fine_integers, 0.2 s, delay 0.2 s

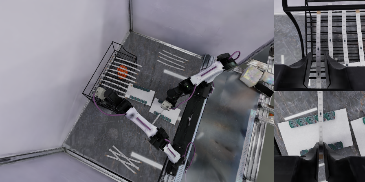R 199 -3 85, 17 63 -75, 97 -26 0, 8. L 590 154 173, 76 -1 -65, -1 -100 -1, 27. Camera 305 291 1142, 12 -28 -95, -91 -42 1
19896,-346,8544,-20653,-15790,-7719,833,58976,15418,17314,-28518,266,-13149,2665

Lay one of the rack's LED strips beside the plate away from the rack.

19557,4542,6349,-19557,-16855,-7224,0,59099,15257,17487,-28523,279,-13324,2682
